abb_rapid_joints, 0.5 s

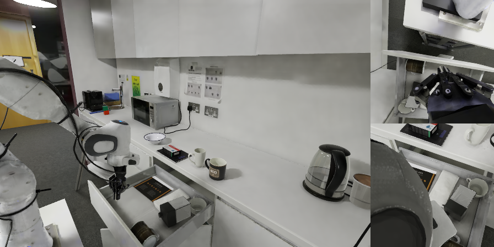R joints 13 -23 -30 -161 -17 131 -16, 313 -92 21, -15 1 -99, -24 97 4, 9. Camera 83 -775 578, 65 70 -30, 74 -67 2
MoveAbsJ [12.9,-22.6,-30.3,-160.5,-16.6,131.5,-16.1], vmax, fine, tool0;
g_MoveTo 8.5;

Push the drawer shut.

MoveAbsJ [1.7,-30.2,-30.5,-169.7,-24.7,133.5,-9.6], vmax, fine, tool0;
g_MoveTo 0.1;
